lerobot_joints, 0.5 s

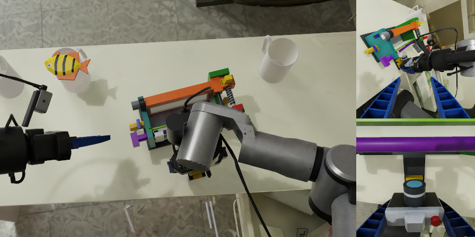R joints -68 -24 70 -85 -64 84 -33, 324 -11 58, -1 0 -100, 28 -96 0, 78. L joints -2 65 1 -104 123 66 96, 342 201 251, 24 -86 -45, -19 -49 85, 56. Camera 138 31 1125, 28 1 -96, 2 -100 0
{"right_j1.pos": -67.6, "right_j2.pos": -24.2, "right_j3.pos": 69.6, "right_j4.pos": -85.0, "right_j5.pos": -63.6, "right_j6.pos": 84.1, "right_j7.pos": -33.1, "right_grip.pos": 76, "left_j1.pos": -1.6, "left_j2.pos": 65.0, "left_j3.pos": 1.0, "left_j4.pos": -103.6, "left_j5.pos": 123.3, "left_j6.pos": 65.7, "left_j7.pos": 96.1, "left_grip.pos": 55}

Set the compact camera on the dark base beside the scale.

{"right_j1.pos": -68.2, "right_j2.pos": -23.5, "right_j3.pos": 69.3, "right_j4.pos": -82.6, "right_j5.pos": -64.0, "right_j6.pos": 83.7, "right_j7.pos": -34.7, "right_grip.pos": 61, "left_j1.pos": -1.6, "left_j2.pos": 65.0, "left_j3.pos": 1.0, "left_j4.pos": -103.6, "left_j5.pos": 123.3, "left_j6.pos": 65.7, "left_j7.pos": 96.1, "left_grip.pos": 55}
